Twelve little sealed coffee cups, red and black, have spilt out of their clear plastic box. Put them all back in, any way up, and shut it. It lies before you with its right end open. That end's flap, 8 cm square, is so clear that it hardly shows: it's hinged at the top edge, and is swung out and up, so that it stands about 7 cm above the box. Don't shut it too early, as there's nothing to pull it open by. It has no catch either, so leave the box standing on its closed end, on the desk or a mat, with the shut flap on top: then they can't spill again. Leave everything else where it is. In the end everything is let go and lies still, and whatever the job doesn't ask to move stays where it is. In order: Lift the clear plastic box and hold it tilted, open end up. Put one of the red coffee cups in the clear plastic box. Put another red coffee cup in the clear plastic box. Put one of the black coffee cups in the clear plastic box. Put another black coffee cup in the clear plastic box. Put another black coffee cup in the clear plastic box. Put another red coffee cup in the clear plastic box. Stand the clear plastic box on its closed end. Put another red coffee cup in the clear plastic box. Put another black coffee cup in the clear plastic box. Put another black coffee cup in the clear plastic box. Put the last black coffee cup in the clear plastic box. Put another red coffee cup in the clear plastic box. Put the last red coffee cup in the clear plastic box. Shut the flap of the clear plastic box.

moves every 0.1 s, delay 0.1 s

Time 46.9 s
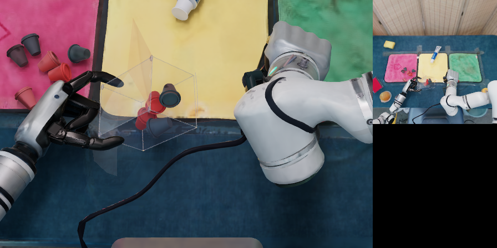C565 R518680349442581509536515592025e568598310 L475690340599487505495499600081e407633273

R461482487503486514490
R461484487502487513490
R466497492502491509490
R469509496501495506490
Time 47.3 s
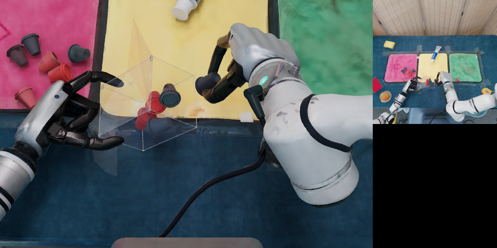C565 R503674344428570500516517597025e571598309 L475690340599487505495499600081e407633273

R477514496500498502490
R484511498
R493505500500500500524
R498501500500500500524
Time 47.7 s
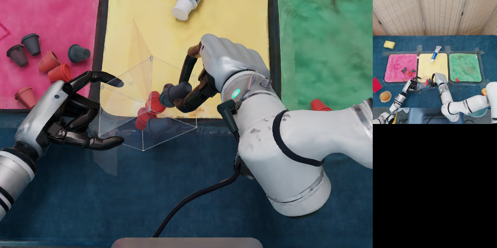C565 R496679343427568499514517597025e567602309 L475690340599487505495499600081e407633273

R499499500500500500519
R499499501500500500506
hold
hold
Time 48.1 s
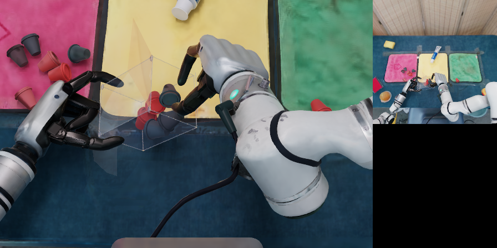C565 R496679343427568499514517597038e567602309 L475690340599487505495499600081e407633273

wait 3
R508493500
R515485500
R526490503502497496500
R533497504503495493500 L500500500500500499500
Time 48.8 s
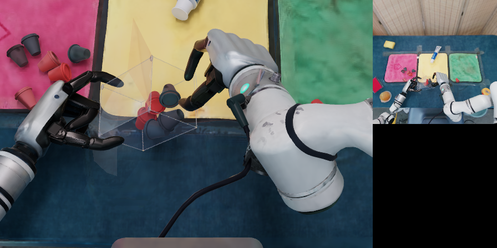C565 R501675344428570498512516598038e572599308 L475690340599487505495499600081e407633273

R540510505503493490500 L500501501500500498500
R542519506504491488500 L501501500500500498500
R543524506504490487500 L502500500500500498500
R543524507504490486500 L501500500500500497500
